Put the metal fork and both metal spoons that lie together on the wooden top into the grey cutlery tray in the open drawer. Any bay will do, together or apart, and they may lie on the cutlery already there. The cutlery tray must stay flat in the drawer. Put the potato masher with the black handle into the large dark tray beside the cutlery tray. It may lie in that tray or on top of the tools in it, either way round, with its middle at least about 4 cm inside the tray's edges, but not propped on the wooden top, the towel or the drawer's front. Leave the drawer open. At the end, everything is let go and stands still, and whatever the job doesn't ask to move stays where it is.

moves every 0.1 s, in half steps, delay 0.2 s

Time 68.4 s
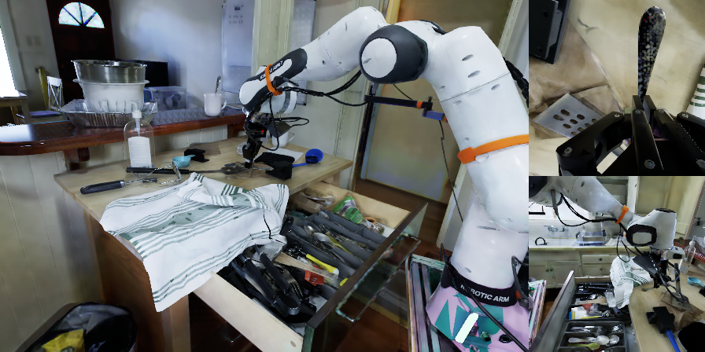C521 R494592508485599505462499408009e570488414

R604492463498520495491
R598492463498520495491
R599492466497520497491
R601492466497520497491
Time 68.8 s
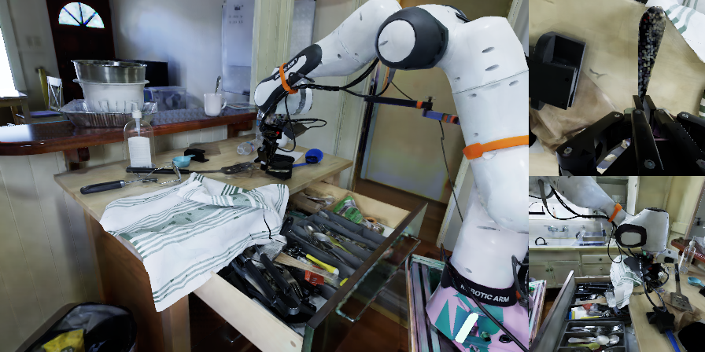C521 R508593506488599505454499411009e577482410

R597490467497520497491
R599490468497520497491
R599488468497520497491
R593488470499518497491
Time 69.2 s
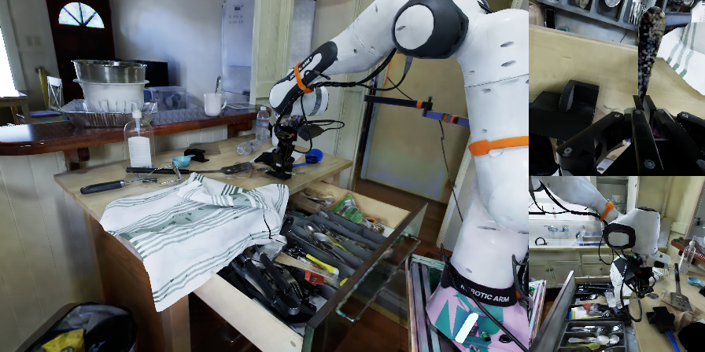C521 R524593502492600504445499417009e584476406

R594488468499518497491
R596490469499518497491
R591490469499518497491
R593490470499518497491
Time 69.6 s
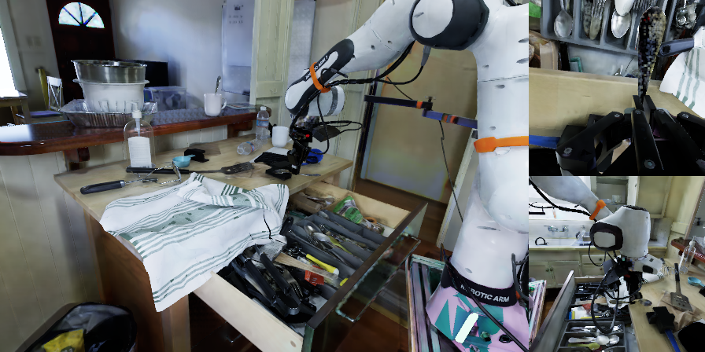C521 R538593500495600503438500421009e590472403

R593492470498516499491
R588492472498516499491
R590498473500514500491
R592506474500514500491
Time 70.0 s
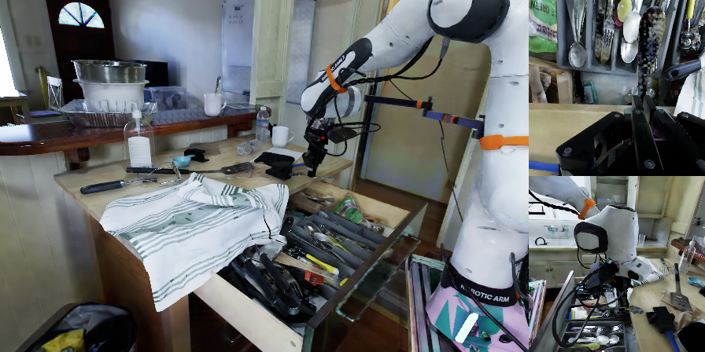C521 R552594496498600502433500426009e597469401

R587510476500514500491
R583522474499512502491
R578532477501508503491
R573538479501506503491
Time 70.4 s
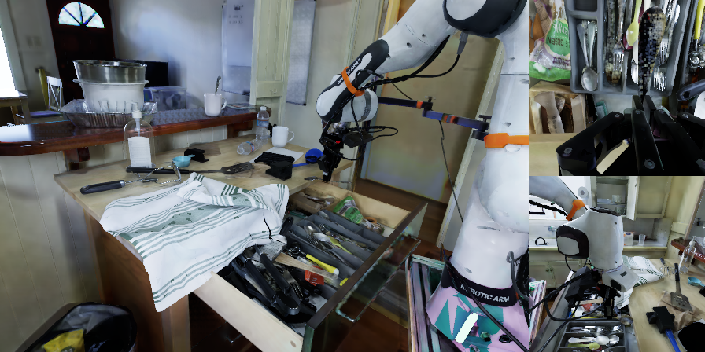C521 R565598493499600501429500430009e602468399

R561552481
R550564483
R539568487
R529582492
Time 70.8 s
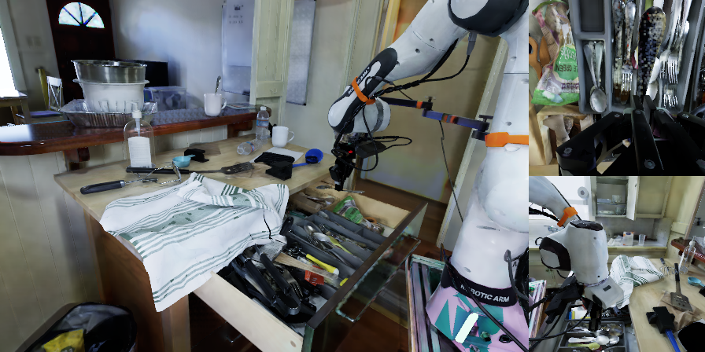C521 R573604490499600502427501431009e603468400

R523590496
R517592500
R514596501
R513598505
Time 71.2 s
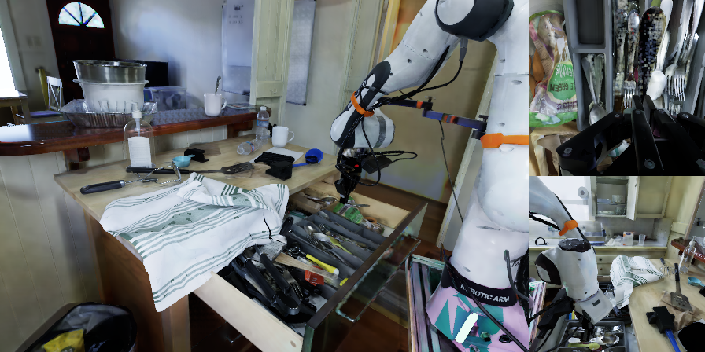C521 R577616486498600501427500431009e598470404

R512588507
R511580511
R508568514
R502558518
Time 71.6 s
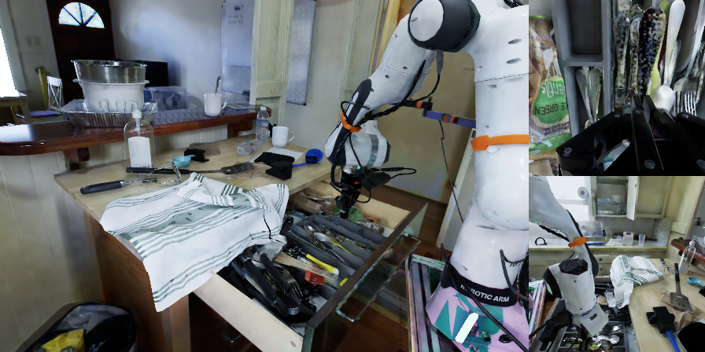C521 R579630484499600501428500431009e591475411

R498544521
R496538522
R496532522
R496528522
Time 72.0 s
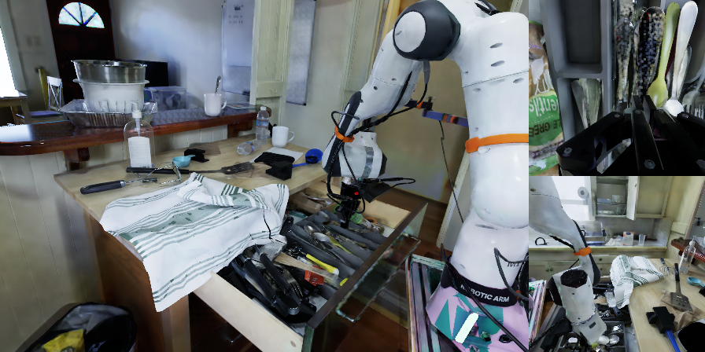C521 R579637484500600501428501431009e587480416

R496526520
R496522520
R497522518
R497524518
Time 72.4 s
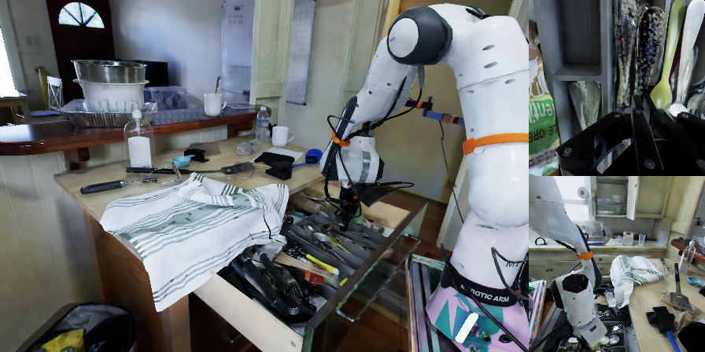C521 R579640484499600501428501431009e586482419

R497520518
R497516518501502503514
R497510518501502503511
R495508517501502503510
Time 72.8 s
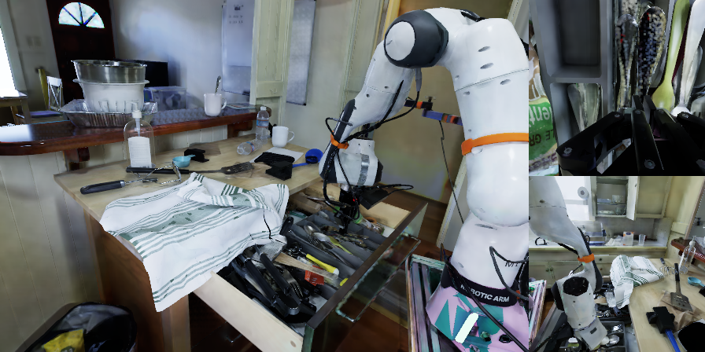C521 R579642484500600501428501431010e585483420

R496506516501502503509
R496506516
R498506512
R499506508
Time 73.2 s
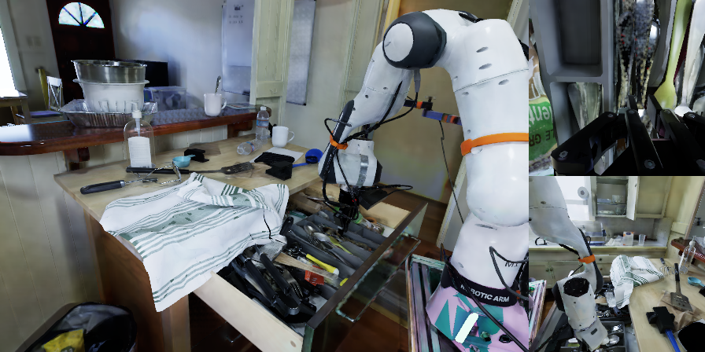C521 R579643485499600502427500431020e585484421

R500504504
hold
hold
hold
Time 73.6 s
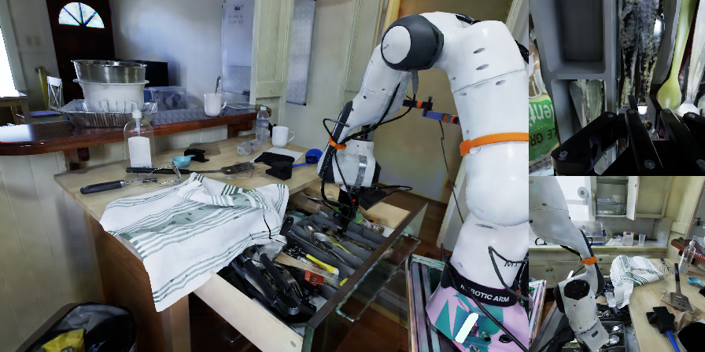C521 R579643486499600502427500431020e585484422

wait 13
R501476498
R501456498502500501500
R497416497504502501518
R495386492503502503518
R482364480503504503516
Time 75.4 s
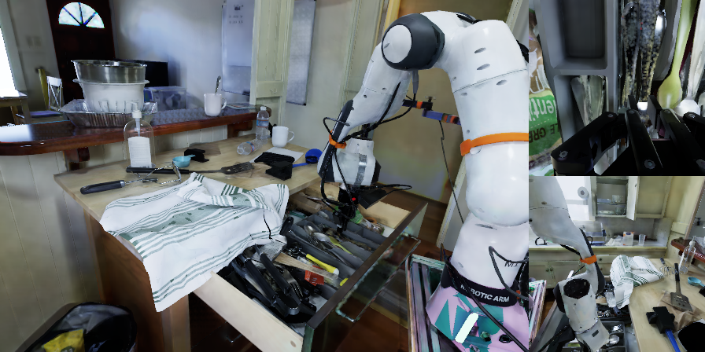C521 R579640488498600504427502431022e586482419

R469354471502506505506
R459352462502506507500
R454356458502508507500
R448362458502508507500
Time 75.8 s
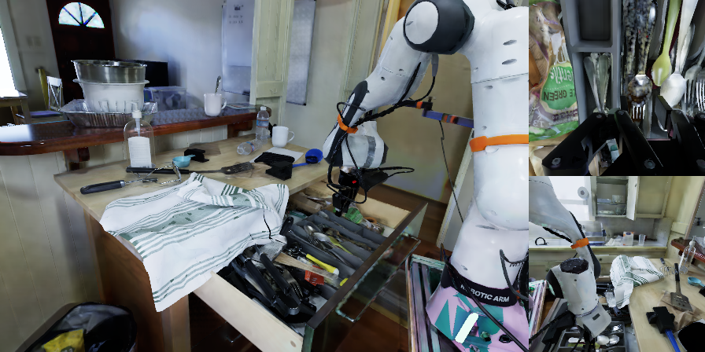C521 R575621490497600509427504432038e594473407

R444368461502508507500
R433378468504508506500
R424386475504510506500
R420408480505510504500
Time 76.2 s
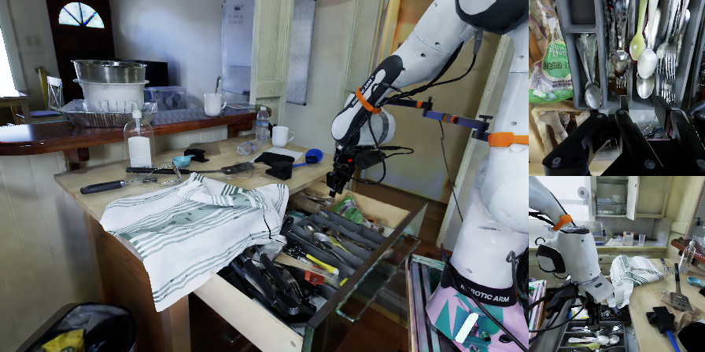C521 R565601486494599512425503434037e607466396

R419428488506508502500
R425446494505508498500
R424462502506508496500
R420472507504508495500
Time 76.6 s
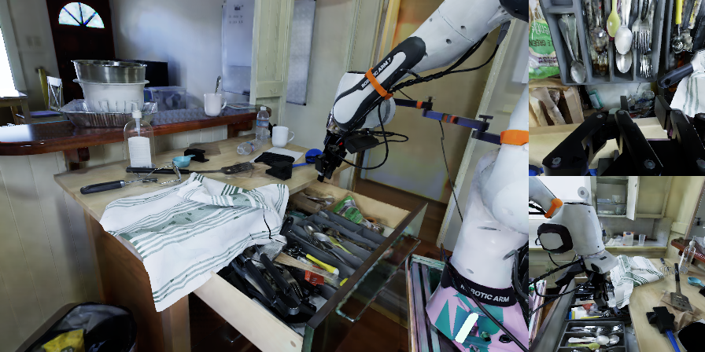C521 R550588484488598516423501436037e615464390

R421480510504508495500
R417490515505508493500
R411500519507508494500
R410506521507508494500
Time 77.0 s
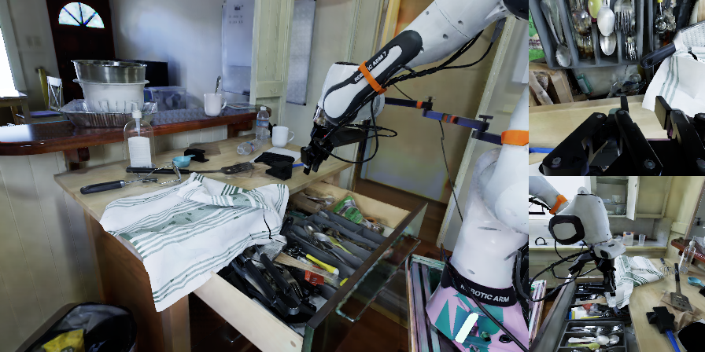C521 R538583483486597519422501438037e611465390

R407510524507508494500
R402512526508510497500
R404512527510510497500
R400514525509510499500
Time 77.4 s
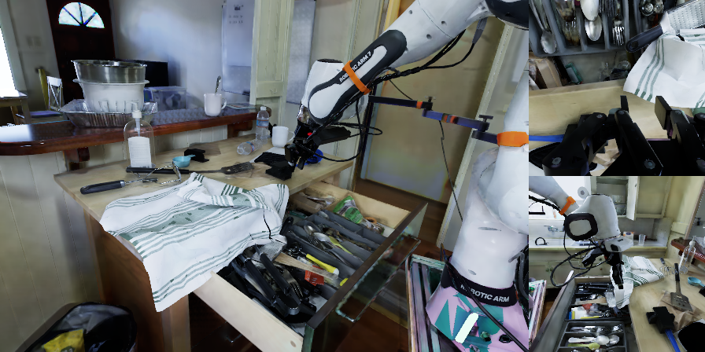C521 R527583483487597522421503439037e605466392

R397514526509510499500
R400514525509508499500
R397514526509508499500
R394514525509508499500
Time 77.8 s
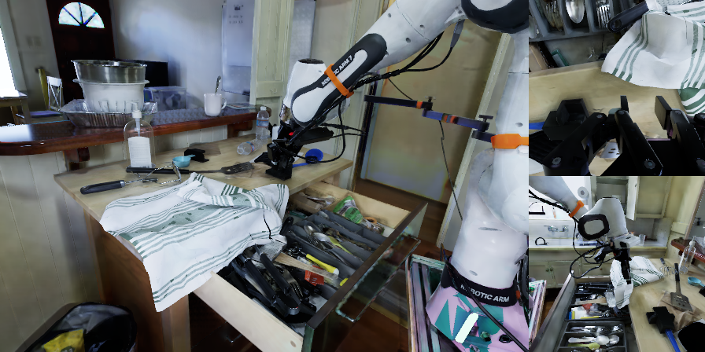C521 R513583485486596526419503442037e596468394

R398514525509508499500
R394516525509508499500
R392516524509510499500
R396516524509510499500
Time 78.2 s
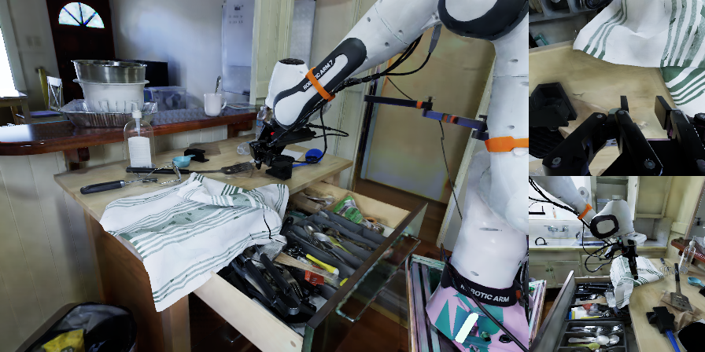C521 R499583486484594529418504443037e587471395

R394516523509508499500
R394518523510508497500
R397518522510508497500
R395518521508508497500
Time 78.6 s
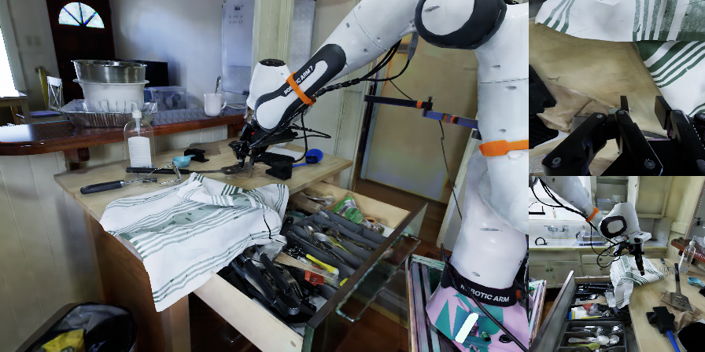C521 R485582487483593533416504445037e579475396

R395518521508508497500
R400518521508508497500
R396518519506508496500
R395520517506508496500
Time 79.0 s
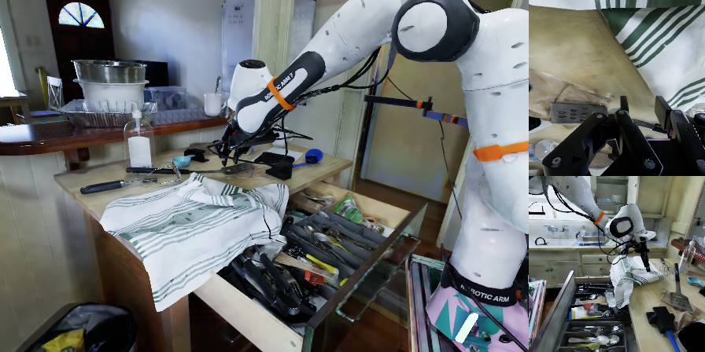C521 R471582489481591537415504447037e570481397

R397520516506508496500
R393522516506508496500
R391522515506508496500
R398522514506508496500
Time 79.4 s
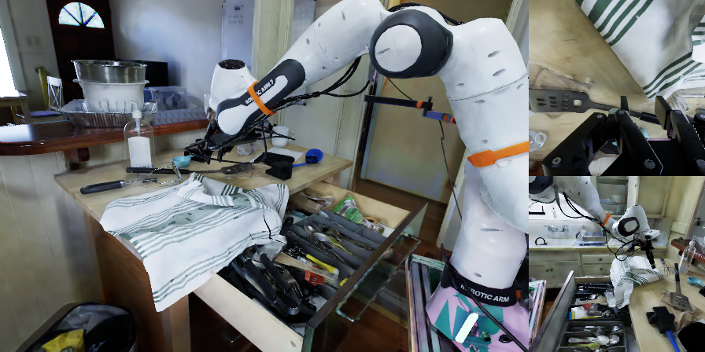C521 R456582491481590540414505449037e561490399

R402522513503508497500
R411524513503508497500
R420524512503506497500
R438524510501506496500
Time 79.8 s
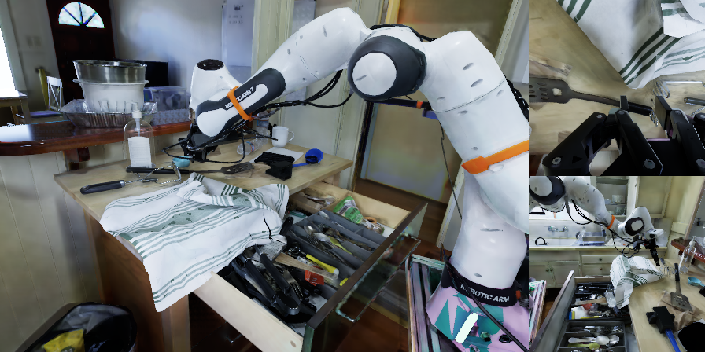C521 R445582491481589542413505450037e554497400

R449524510501506496500
R457524511501506496500
R462522509501504496500
R466522506
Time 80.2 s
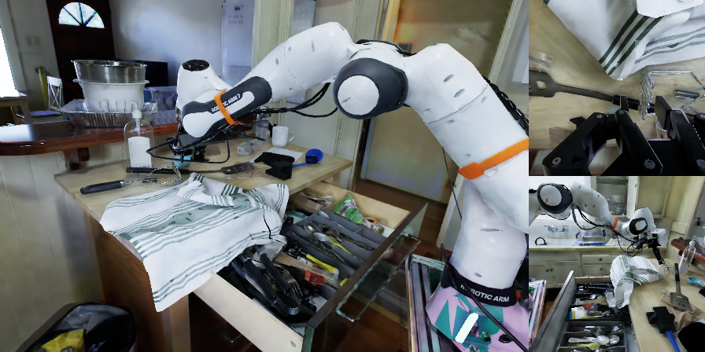C521 R437582492482588544413506451037e549505402

R469524503
R470524501
R471524502499506497500
R474524501499506497500
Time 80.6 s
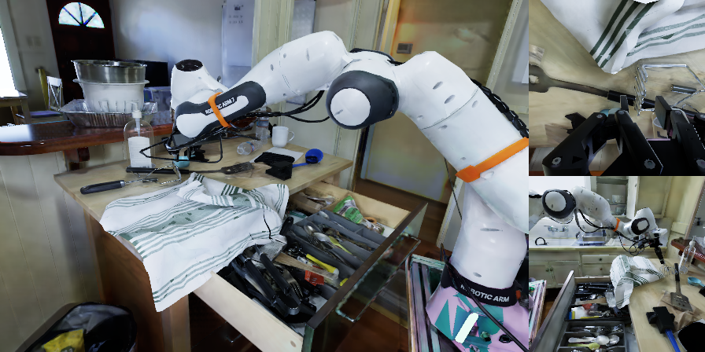C521 R434582493482588544413507451037e548509403

R480524501
R486524499
R490524498
R493524497
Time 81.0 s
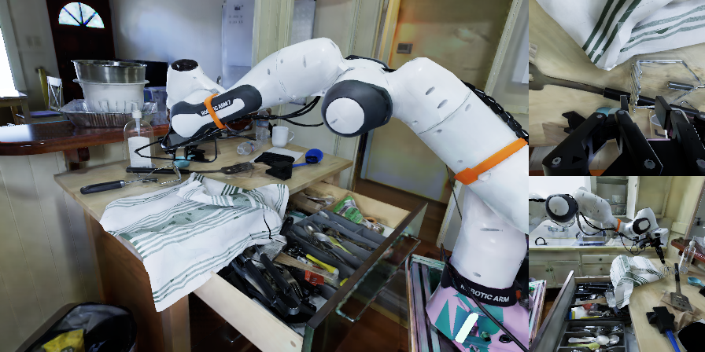C521 R432582494482588545413506452037e546512404

R495524496
R493520495
R494512498
R496504500
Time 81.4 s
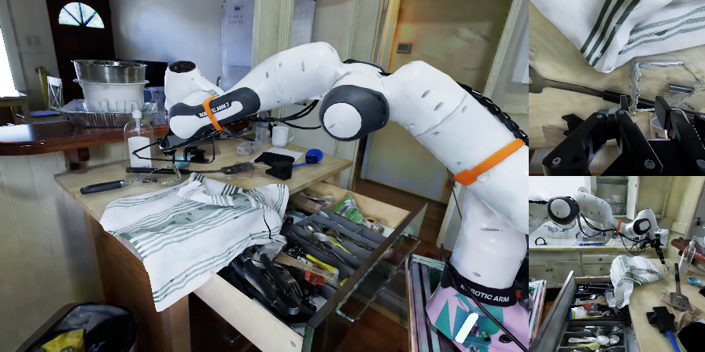C521 R431584493483588544412507453037e546515405

hold
R502496501
R502496501
R503498499
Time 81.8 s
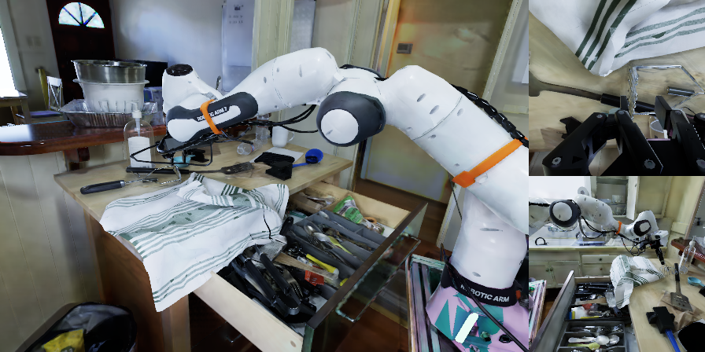C521 R430585493484588544412507453037e545517405

R503500497
R503500497
R503500497
R504500500
R504500500
R502518507
R496536516503498499500
R491558529
R483576538504498501500
R478570541505498504500
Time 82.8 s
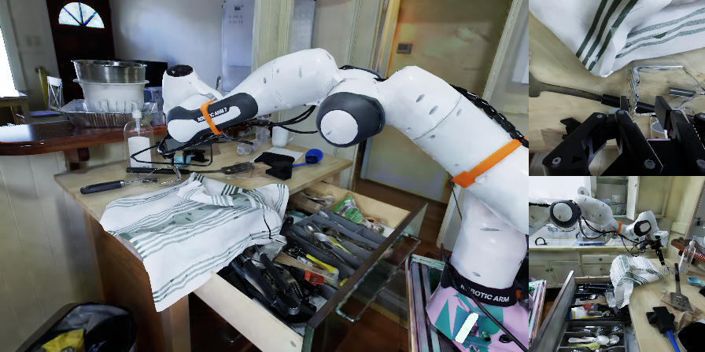C521 R431588494485589544412508454037e545519406

R474562539505498504500
R471542531506496507500
R470526523504496506500
R473514515504496506500
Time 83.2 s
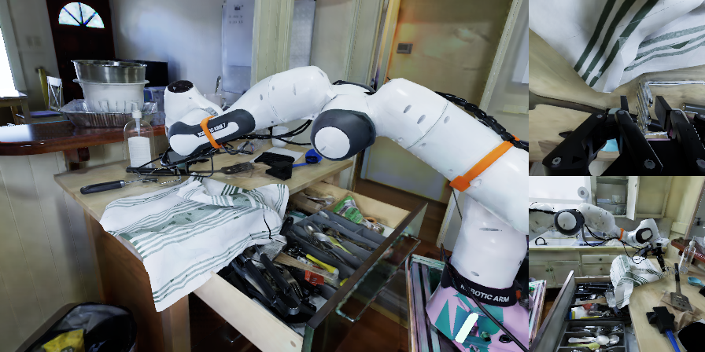C521 R431598499486589544412509454037e544527409

R477508510502498505500
R483506506500498504462
R486504503501498503462
R487504501501498503465
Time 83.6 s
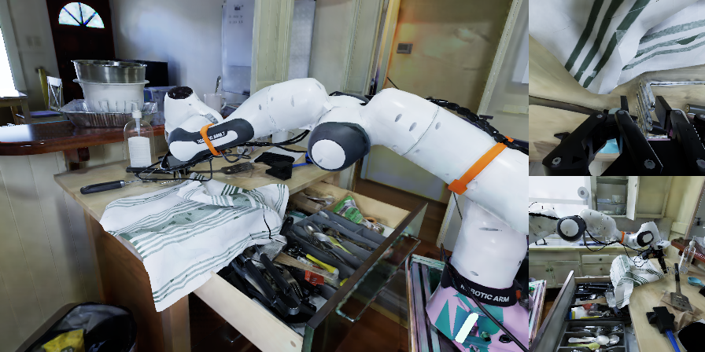C521 R429600501484588546412508454030e543532411

R489504500499498502474
R490504498499498502484
R492504499499498502493
R492504499
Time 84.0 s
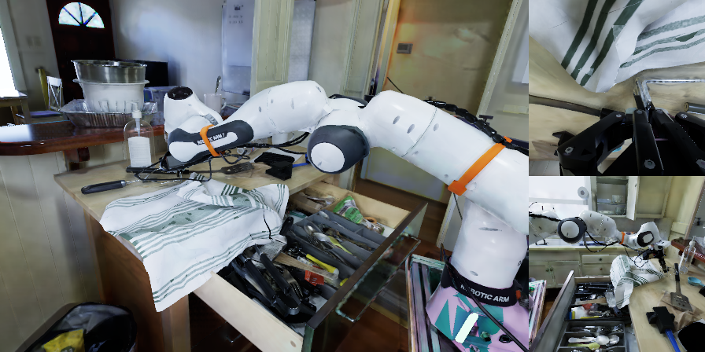C521 R429600501484587546412508454002e543533412

R494504498
R496504499
R498504499
R501504498
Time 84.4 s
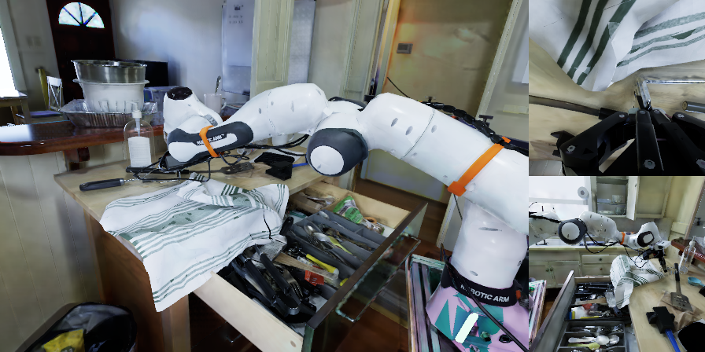C521 R428600501483587546412507453002e543535412

R501504498
R501504498
R501486498
R501468498
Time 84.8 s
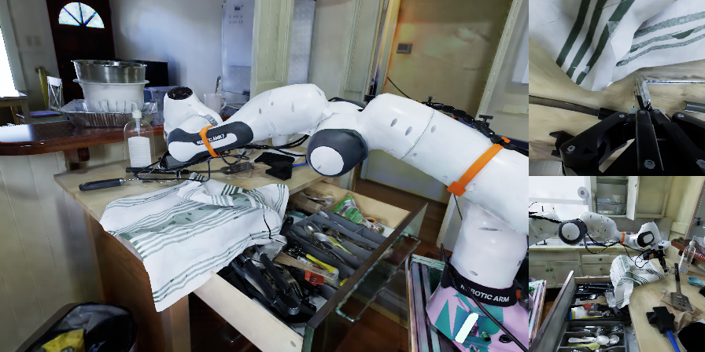C521 R428600501483587545412507453002e543535412

R507438492
R516406487
R532380474
R552366460
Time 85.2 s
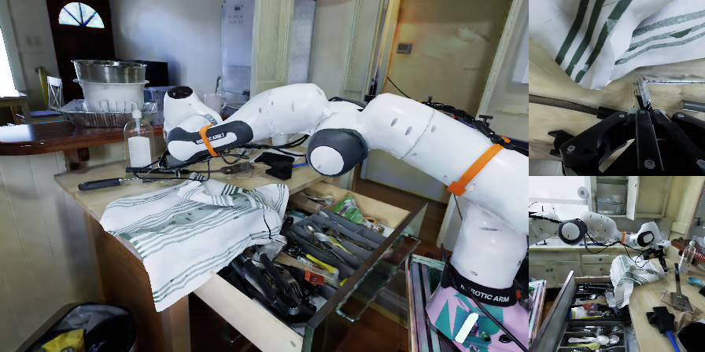C521 R427596501481587545413506452002e544530411

R553394463
R548428470
R541462482
R534482494
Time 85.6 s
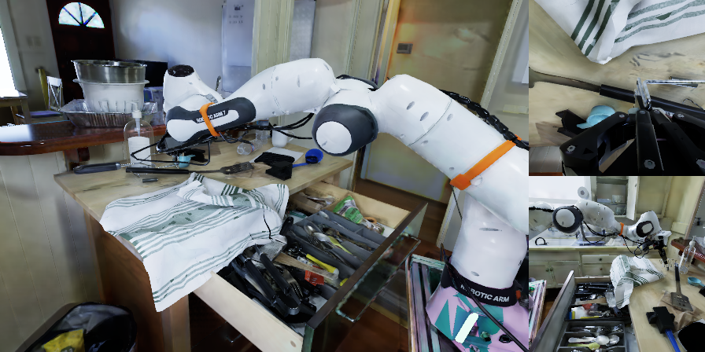C521 R429583497481588544413506452002e545521408

R527488502
R522482504
R523482502
R522490498
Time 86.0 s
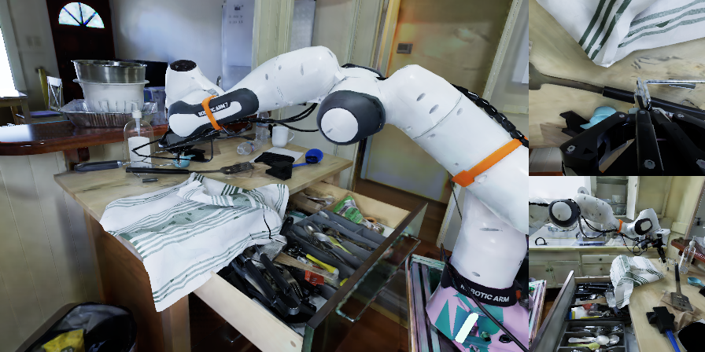C521 R430582496481588545413506452002e546515406

R522504498
R517516500
R510520502
R503516503
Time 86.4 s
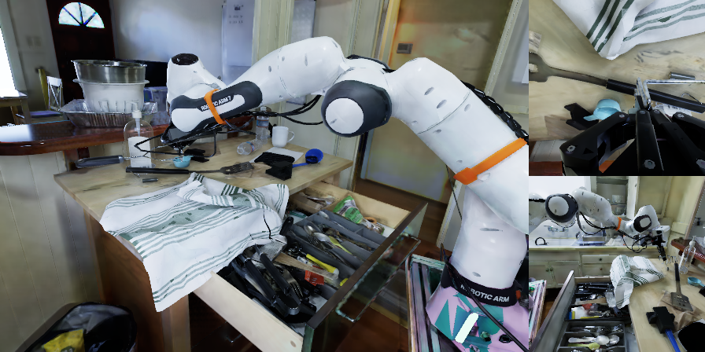C521 R433579495482588545413507452002e547511404

R497508503
R493500502
R491498501
R492498503
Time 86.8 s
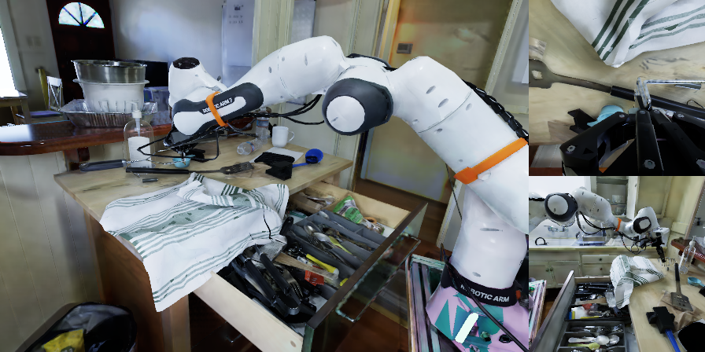C521 R434581495483588545412508453002e547511404

R494498504
R494498504
R494498504
R496498505
R496502505
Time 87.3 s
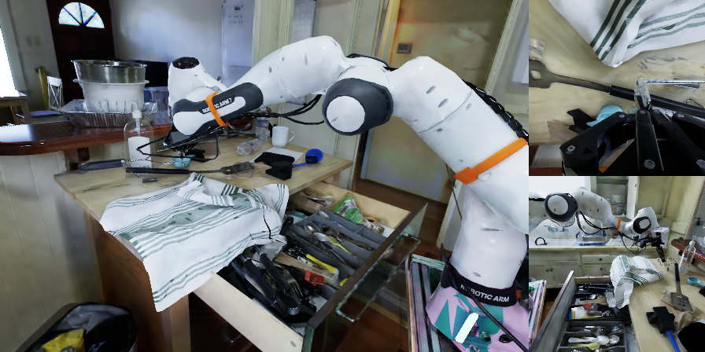C521 R433580495483588545412507453002e547511404

R498504506
R499504504
R499504502
hold
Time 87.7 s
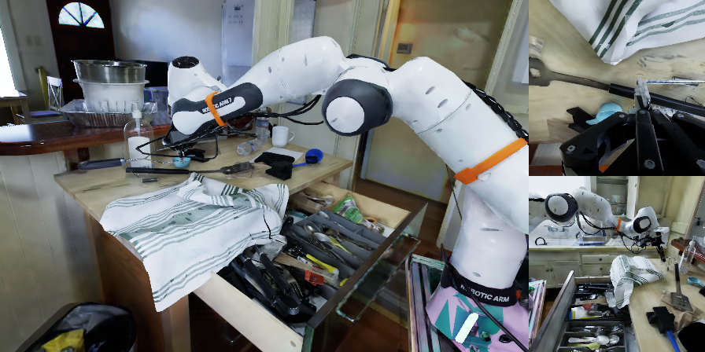C521 R433580496483587546412507453002e547512404

hold
hold
hold
hold
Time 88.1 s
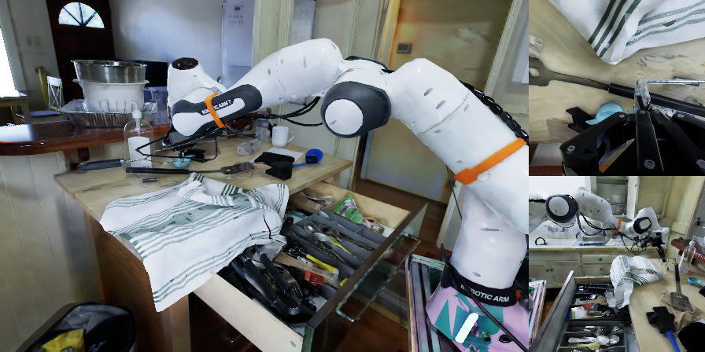C521 R433580496483587546412507453002e547512405

hold
hold
hold
hold
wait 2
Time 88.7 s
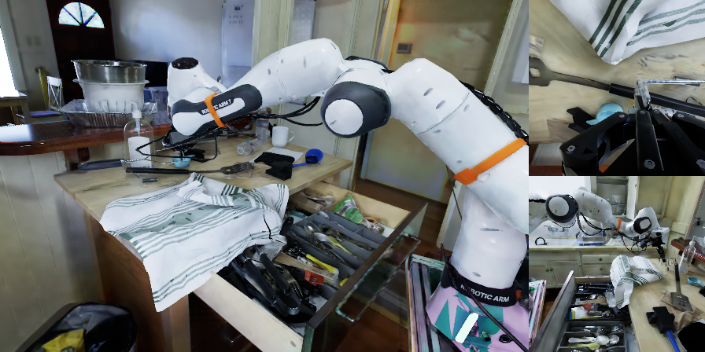C521 R433581496483587546412508453001e547511404

R520500493498498499498
R540500486499494497498
R567502477498488495498
R590500468496482494498
R596498462496480494498
R608496454494476493498
R614498446493472491498
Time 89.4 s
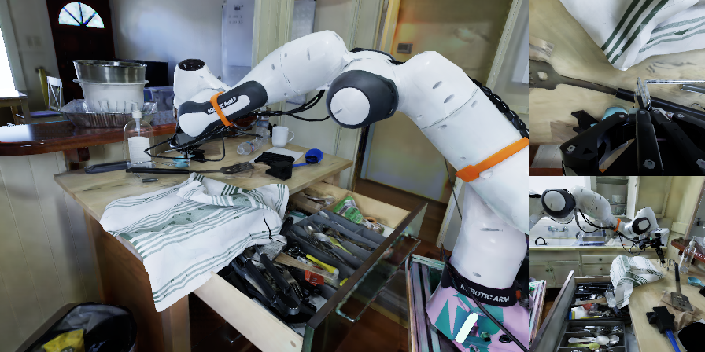C521 R440581496483588545414509450001e550505403

R612500443493472491498
R614502439493468491498
R615502437492466493498
R608502437492466493498
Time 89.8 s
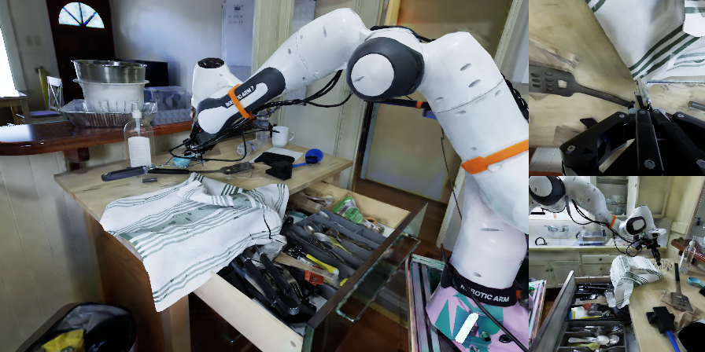C521 R455582492484590540421513440001e559492400

R612500439492464493498
R613498441492464493498
R607496445492464493498
R609496446492462493498
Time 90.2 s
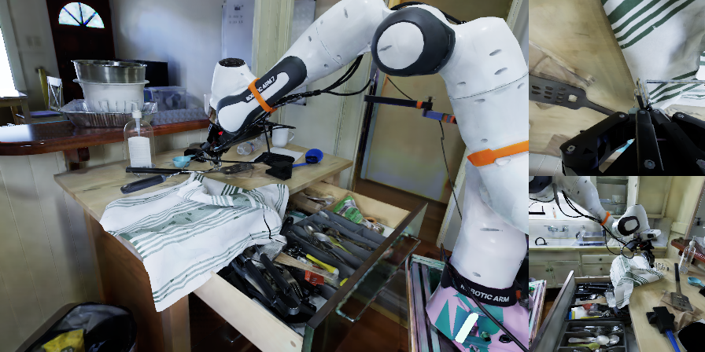C521 R468583487484592534431514429001e568483399

R609496446492462493498
R604496448491464495498
R605496446491464495498
R605496445491462495498
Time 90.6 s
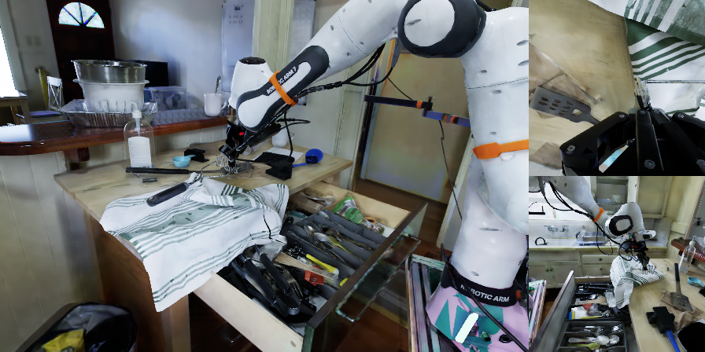C521 R482583483485595529444516419002e578476397

R599498444491464496498
R602498443491464496498
R604498444491466496498
R601498445491468496498
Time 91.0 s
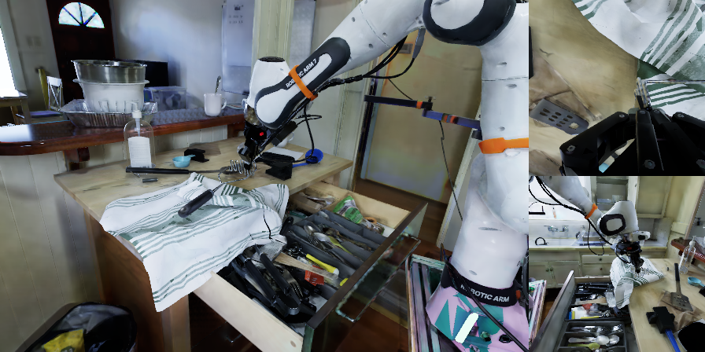C521 R494583480486596524457516411002e586472396

R604498444491468495498
R606496443490468494498
R602496443491470495498
R604498444491472496498
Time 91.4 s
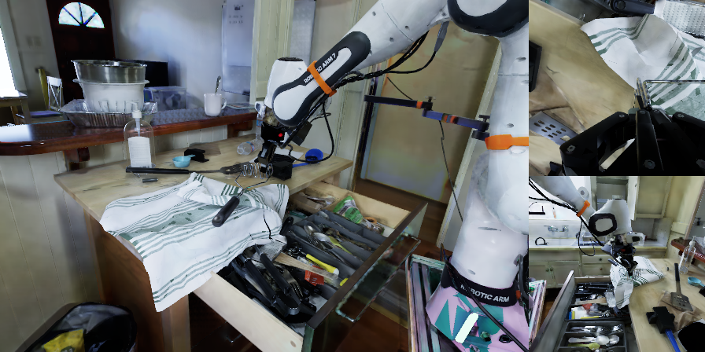C521 R507584476488597519471515406002e594468393

R606502443491472496498
R603504446491474496498
R605510446493476497498
R604518448493476497498
